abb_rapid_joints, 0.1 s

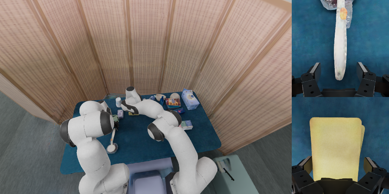R joints 34 54 -3 -73 3 126 67, 631 146 47, -1 -1 -100, -99 -16 1, 85. L joints 16 18 -4 -137 -10 137 156, 419 315 48, -26 -20 -94, -3 98 -20, 60. Camera -81 59 1148, 63 -4 -78, -3 -100 3
T_ROB_R: MoveAbsJ [34.1,54.3,-2.9,-72.9,2.7,126.5,66.9], vmax, fine, tool0;
T_ROB_R: g_MoveTo 85.0;
T_ROB_L: MoveAbsJ [16.0,18.0,-3.9,-136.5,-10.2,136.6,155.7], vmax, fine, tool0;
T_ROB_L: g_MoveTo 60.0;

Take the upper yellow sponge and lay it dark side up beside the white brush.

T_ROB_R: MoveAbsJ [33.9,55.3,-2.8,-71.8,2.8,127.2,66.9], vmax, fine, tool0;
T_ROB_R: g_MoveTo 84.5;
T_ROB_L: g_MoveTo 59.8;
